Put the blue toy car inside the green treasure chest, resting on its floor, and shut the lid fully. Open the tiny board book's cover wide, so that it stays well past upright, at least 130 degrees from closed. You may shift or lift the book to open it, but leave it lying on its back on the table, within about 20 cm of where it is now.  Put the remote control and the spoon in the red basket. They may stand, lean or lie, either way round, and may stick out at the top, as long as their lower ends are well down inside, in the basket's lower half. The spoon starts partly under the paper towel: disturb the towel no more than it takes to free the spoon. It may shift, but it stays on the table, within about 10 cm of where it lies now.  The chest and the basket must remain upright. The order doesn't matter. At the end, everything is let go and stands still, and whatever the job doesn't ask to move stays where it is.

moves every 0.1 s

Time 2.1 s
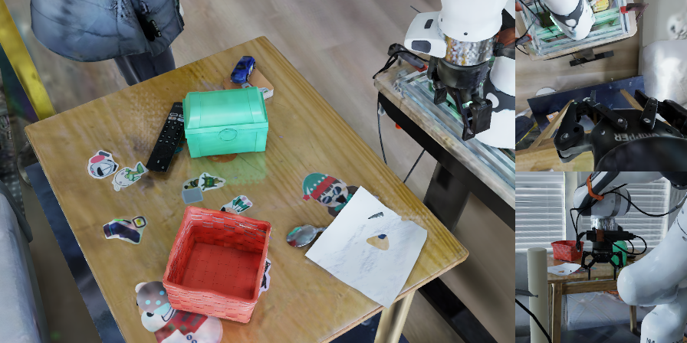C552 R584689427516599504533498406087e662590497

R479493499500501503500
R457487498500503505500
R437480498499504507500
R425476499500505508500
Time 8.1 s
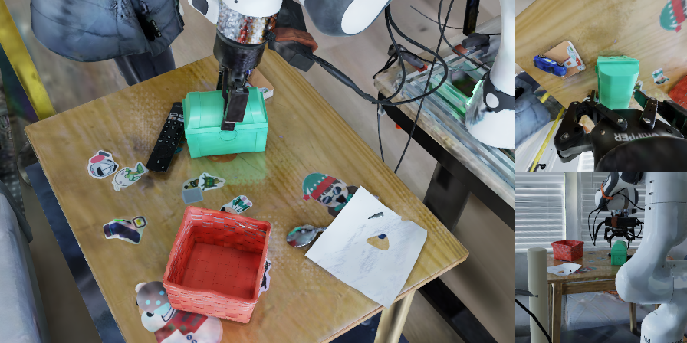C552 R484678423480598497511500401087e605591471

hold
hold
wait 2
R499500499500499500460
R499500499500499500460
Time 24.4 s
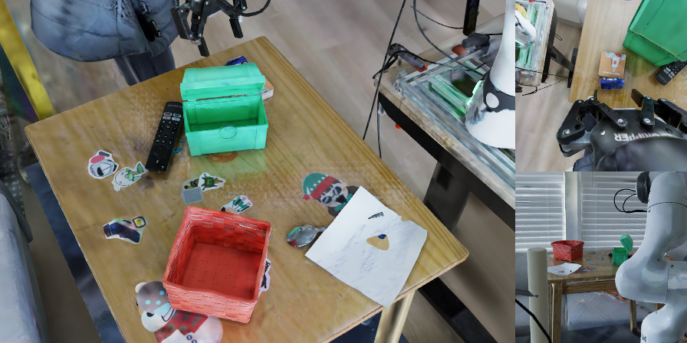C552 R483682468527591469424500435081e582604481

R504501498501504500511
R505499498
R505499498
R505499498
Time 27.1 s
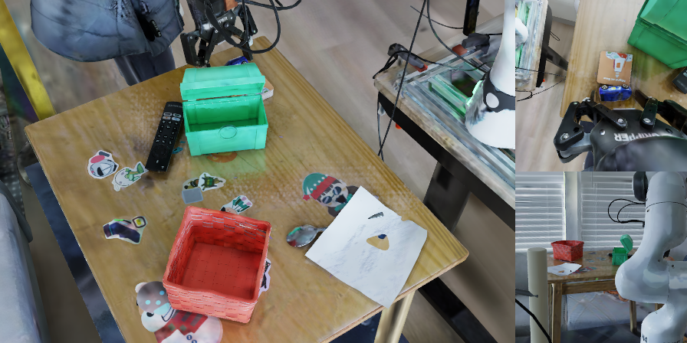C552 R486694463527591469423501436088e584602479

R502499499
R502499499
hold
hold
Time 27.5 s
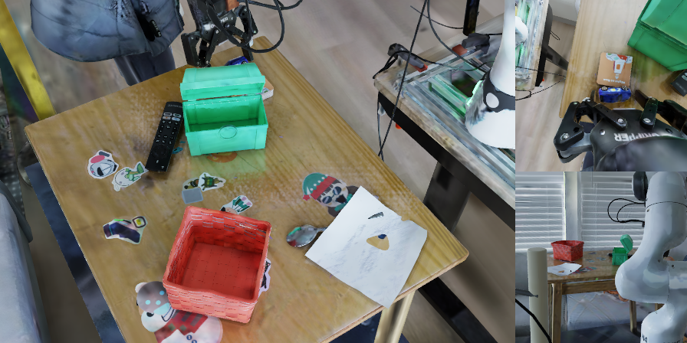C552 R487693462527591469424500435088e585602479

R501500502
R500500503
R500500503
R500500502
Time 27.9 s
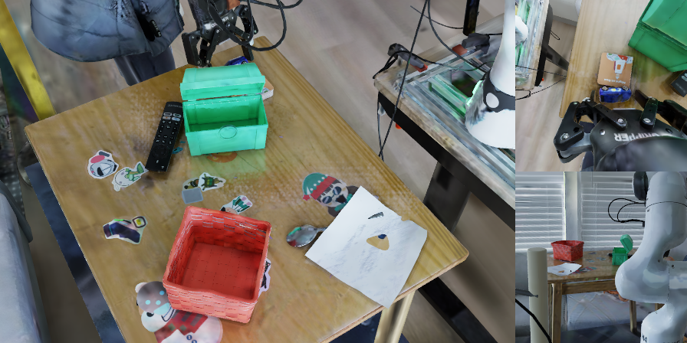C552 R487693463527591469424500435088e585602479

hold
hold
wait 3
R500500501500500499460
R500500501500500499460
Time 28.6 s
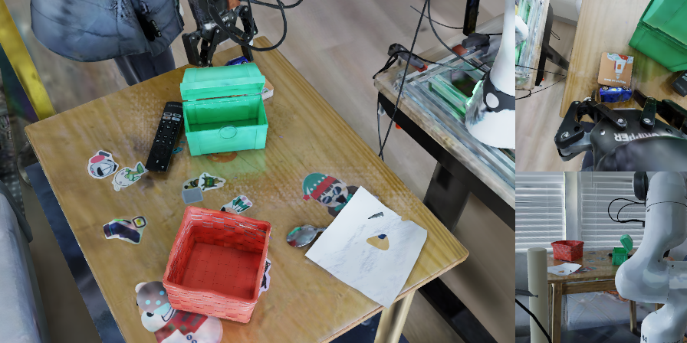C552 R487693463527591469425500434080e585602479

R500500501500500499460
R500500500500500499460
R500500500500500499460
R500500500500500499460
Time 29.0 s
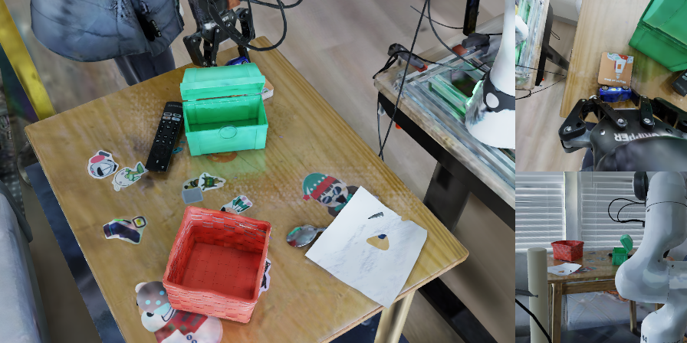C552 R487693463527591469424500434068e585602479

R500500500500500499460
hold
hold
hold
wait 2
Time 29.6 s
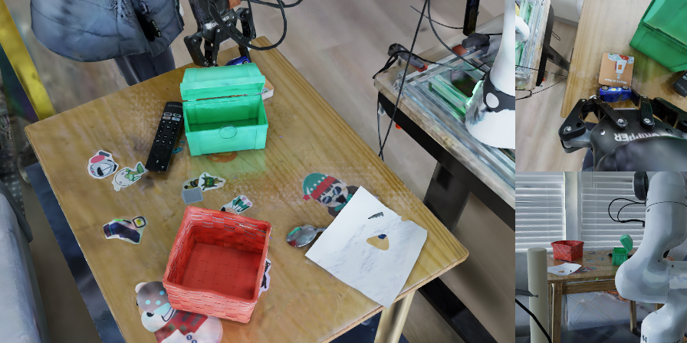C552 R487693463527591469425500434068e585602479

R498501500
R498501500
R498501500
hold
